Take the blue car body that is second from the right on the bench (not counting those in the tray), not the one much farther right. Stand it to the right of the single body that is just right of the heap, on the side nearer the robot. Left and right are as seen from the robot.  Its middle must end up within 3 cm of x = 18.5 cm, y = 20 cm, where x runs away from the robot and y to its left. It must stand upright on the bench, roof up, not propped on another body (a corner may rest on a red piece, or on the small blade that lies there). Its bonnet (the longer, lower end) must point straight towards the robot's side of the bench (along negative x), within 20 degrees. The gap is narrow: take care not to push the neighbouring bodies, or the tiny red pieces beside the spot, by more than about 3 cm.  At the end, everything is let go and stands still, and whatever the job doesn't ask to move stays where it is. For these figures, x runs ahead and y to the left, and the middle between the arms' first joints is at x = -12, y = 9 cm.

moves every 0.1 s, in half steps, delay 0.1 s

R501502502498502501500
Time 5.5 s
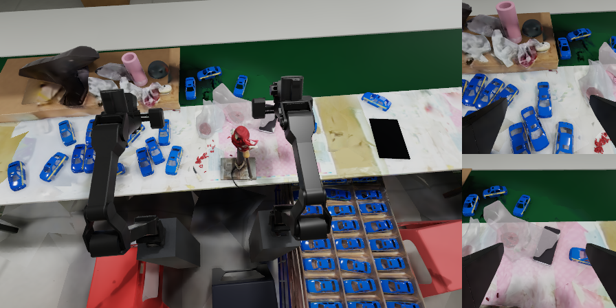C562 R535660385495562578600500506086 L420663376495566575600500506087

R504504507496506505500
R510510515491512509500
R516516521489520513500
R519522528484528517500
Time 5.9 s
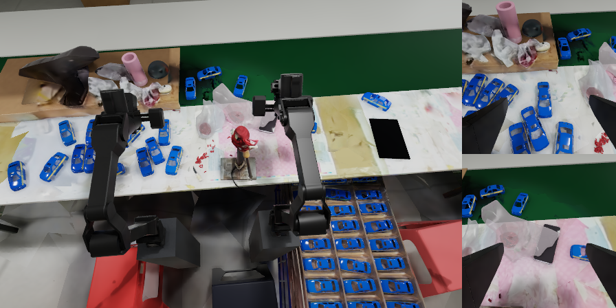C562 R536661386496564577600503503086 L420663376495566575600500506086

R524526533482532518500
R528532537480538522500
R532540540478544523500
R536546542478550523500
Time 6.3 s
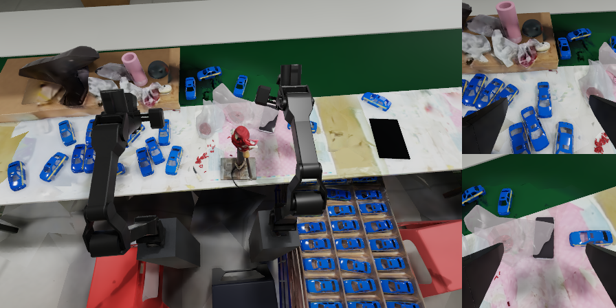C562 R541667394505575566596515476086 L420663376495566575600500506086

R540552542478554523500
R542558541477556521500
R545564538478558518500
R547568534480560517500
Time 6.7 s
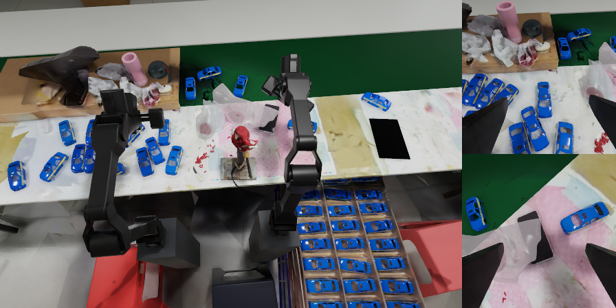C562 R550679402515586550576521439086 L420663376495566575600500506086

R548570531481562515500
R546572528481562512500
R548572522484562508500
R545572517485558506500
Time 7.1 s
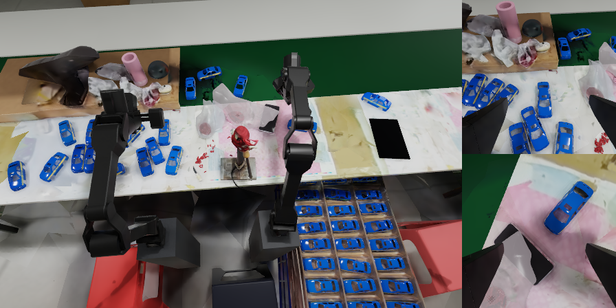C562 R559694408524593528542516411086 L420663376495566575600500506086

R542572512486554503500
R538568507487552500500
R535562502490546498500
R533556498491542496500
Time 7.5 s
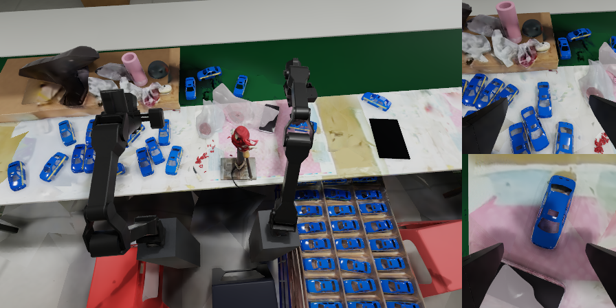C562 R567708409530595509505507400086 L420663376495566575600500506086

R527548499492534497500
R521538498494528497500
R517528498496520497500
R509516500499512498500
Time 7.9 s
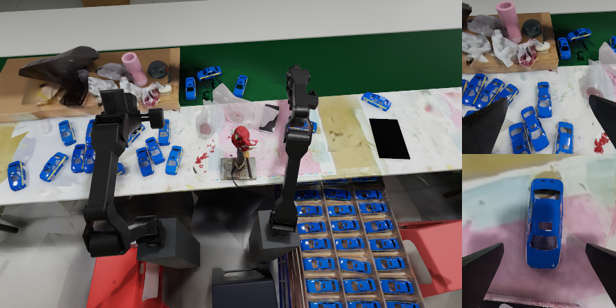C562 R572717409533594497484502401086 L420663376495566575600500506086

R504506500
R500500500
hold
hold
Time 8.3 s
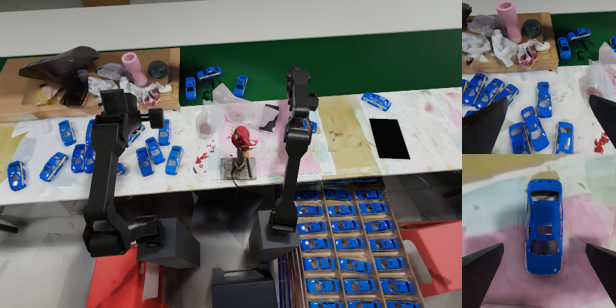C562 R573719408534594494479502402086 L420663376495566575600500506086

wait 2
R503508501 L493500499500498500500
R504518500497500499500 L486500499500496500500
R505524497 L478500498500494500500
R504524500496500502500 L476500497500492500500
R504524500496500502500 L473500496500490500500
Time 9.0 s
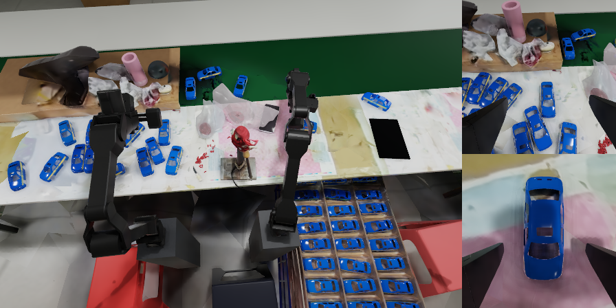C562 R574722408534594493479501402086 L416663375493566575600500509086

R504522500496500502500 L471502497500490500500
R505522497 L473502496500492500500
R507522496 L473500496500492500500
R506520499500500500488 L473498496500492500500
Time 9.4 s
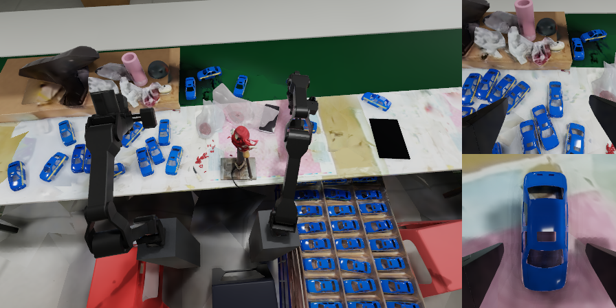C562 R575726408533594491479498402086 L411664375488566574599501515086

R504514500500500500488 L473500496500492500500
R504506498500500500463 L472500494500490500500
R502504499500500500469 L474500493500490500500
R500502500498500501478 L474500493500492500500
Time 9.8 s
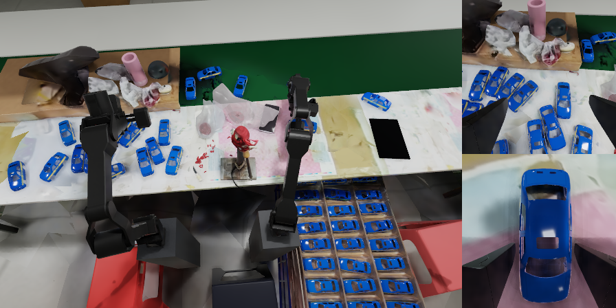C562 R576729408533594491479499402055 L405663374483566573598501521086

R500500500500500500491 L473500492500492500500
R500500500500500500491 L474500493500492500500
R501500497500500500491 L477500494499492498500
L484500495
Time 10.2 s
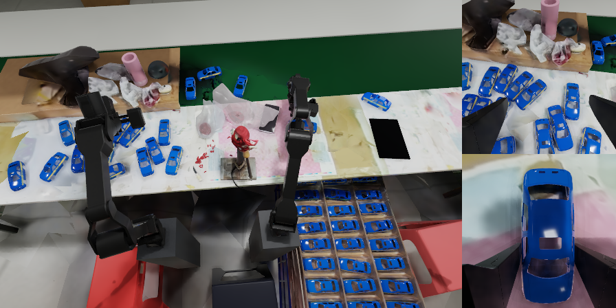C562 R576729408533594491479498402048 L400664372479566572596501527086

R500496500 L486498494500496500500
R500494500 L484500495500494500500
R498492501 L484500495500494500500
R500488500 L486500496500494500500
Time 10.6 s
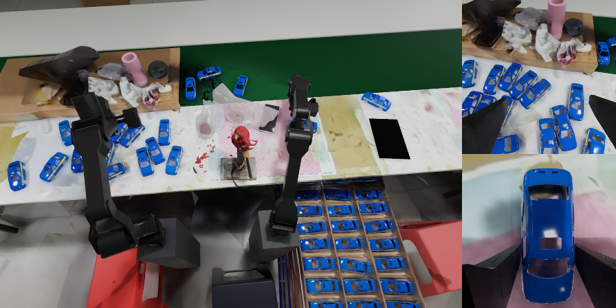C562 R576728408533594491479499402048 L397663371477566571595500531086

R501484502 L489500497
R500486500 L491500496502496499500
R500488500 L491500496
R500490500 L492500497
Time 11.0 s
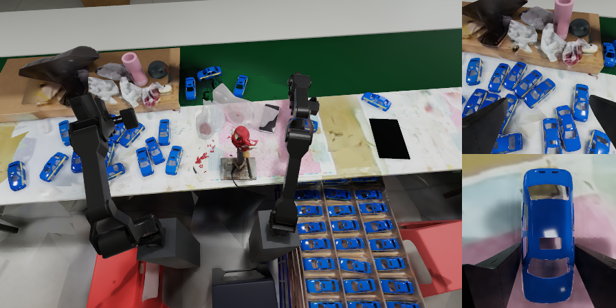C562 R576726407533594491479498402048 L394664370474566570594501534086

R501488502 L493498499500498500500
R501492502 L496500500
R501494502 L497498499
R500494500 L496498497
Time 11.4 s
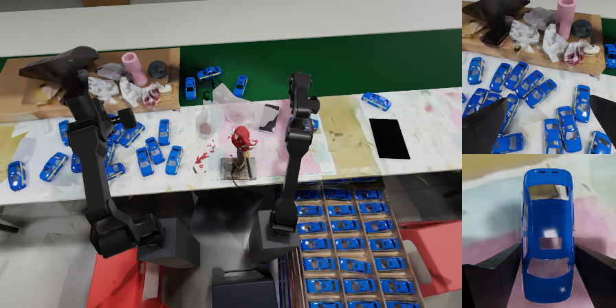C562 R576724408533594491479499402048 L393664370474566570594500535086

R500490500 L496500497
R500490500 L497500499
R501490502 L497500499500498500500
R501490502502500499490 L496500497
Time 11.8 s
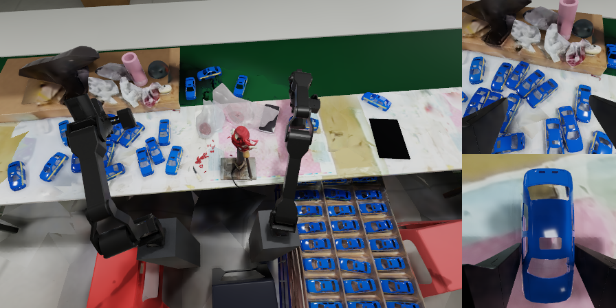C562 R576722408533594491479498402048 L393664370474566570594500535086

R500492500 L496500497
R500492500 L497500499
R502490499 L497500499500498500500
R502496499
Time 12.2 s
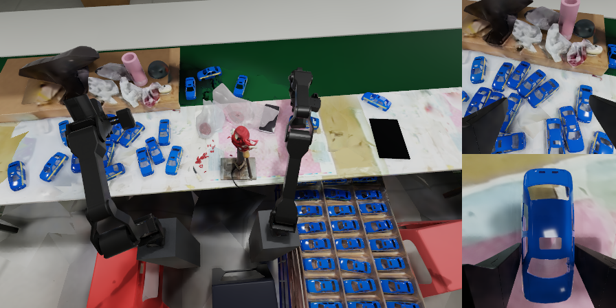C562 R576721408533594492479499402048 L392664369473566570593500536086

hold
hold
hold
R485486515509494500490
R447442553530478505490
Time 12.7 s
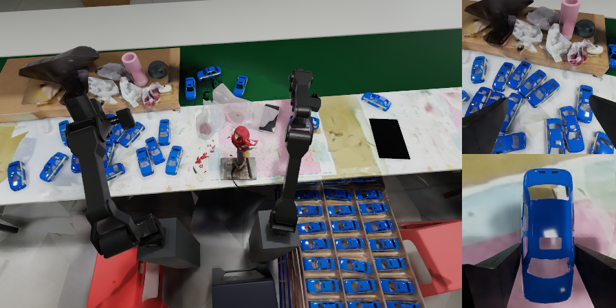C562 R576720408533594492479500402048 L392664369473566570593500536086

R392380591555456510490
R336310609576434512490
R292252594591418511490
R367336547557448506490
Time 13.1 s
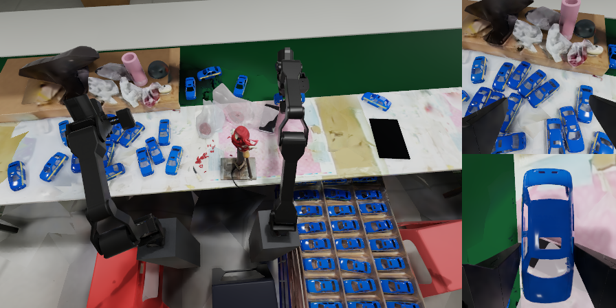C562 R551693426521589540511539408048 L392663369473566570593500536086

R359318515560446507490
R331264483577434505490
R364314479560448502490
R392324453556456502490
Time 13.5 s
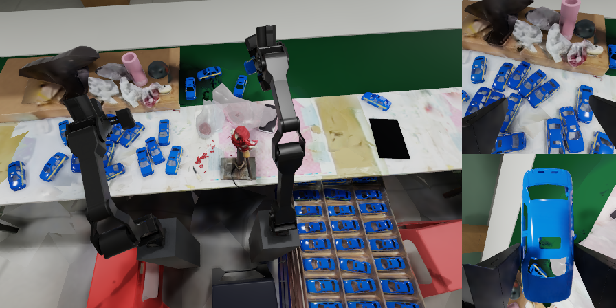C562 R523657430495564577538572442048 L392663369473566570593500536086

R407340438551460503490
R410356437547462500490
R464428467523484501490
R497496499
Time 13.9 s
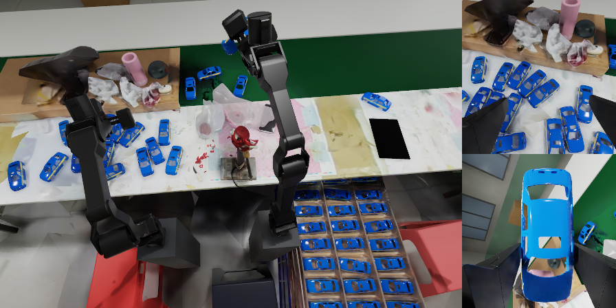C562 R502622419469531590548587486048 L392663369473566570593500536086

R501504502
hold
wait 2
R487518500496498497490
R447566498484492490490
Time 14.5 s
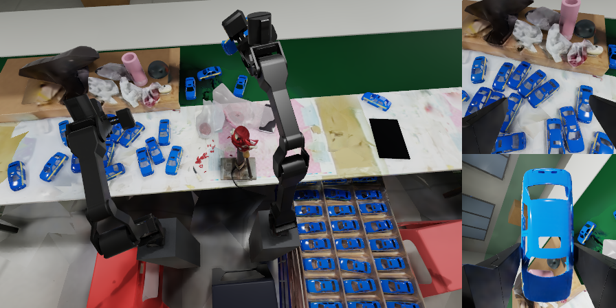C562 R502623419469532589548587485048 L392663369473566570593500536086

R396634487466484479490
R354694464454476468490
R337736427447468455490
R338752382448462444490
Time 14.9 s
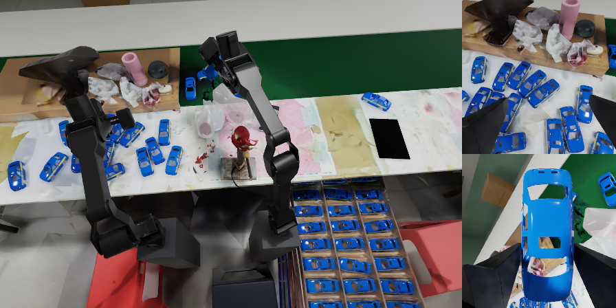C562 R479651413466557575563573473048 L392663369473566570593500536086

R361750343452460435490
R397732321459458431490
R436700319468458431490
R472660339477462440490
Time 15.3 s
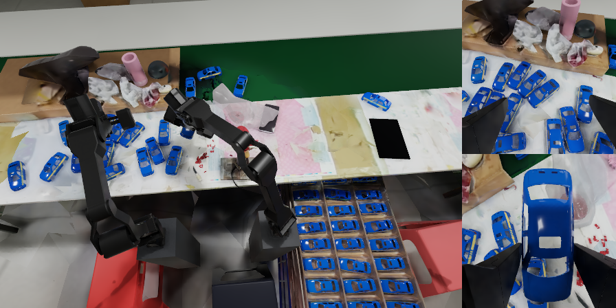C562 R454699381482589543594528480048 L392663369473566570593500536086

R493612375487468453490
R503564424493480470490
R503524471497492486490
R502504495
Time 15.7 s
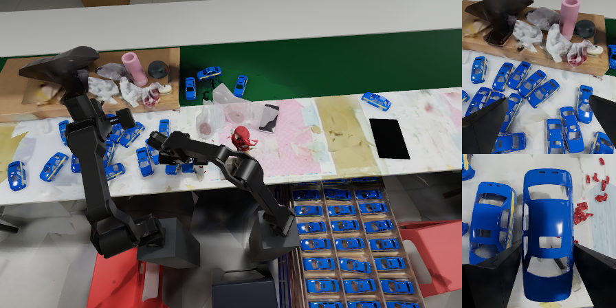C562 R452719359502594533600499498048 L392663369473566570593500536086

hold
hold
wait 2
R496506500
R490510498500504500490
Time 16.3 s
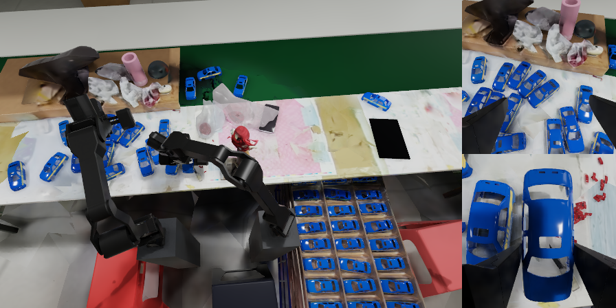C562 R452719359503594533600498498048 L392663369473566570593500536086

R488512499
R493508499
R498510501
R500512500
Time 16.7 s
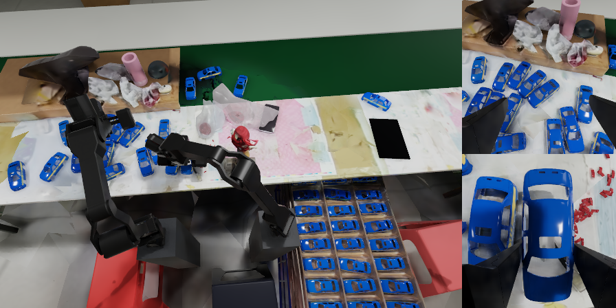C562 R450721359503594533600498496048 L392663369473566570593500536086

R500512500
R500512500
R500508500
R500510500
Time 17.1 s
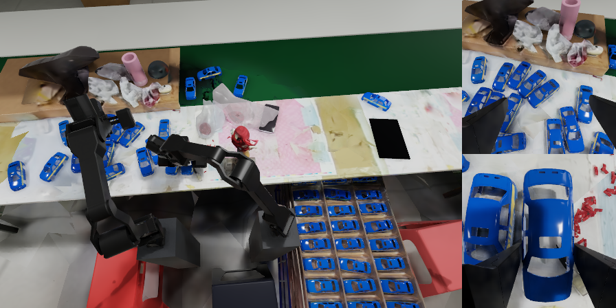C562 R450723359503594533600498496048 L392663369473566570593500536086

R502510499
R502512499
R500510500
R500510500
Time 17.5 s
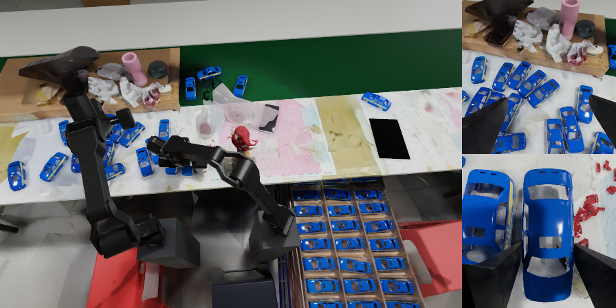C562 R450725359503594533600498496048 L392663369473566570593500536086

R500508500
R500508500
R500510500
R500510500
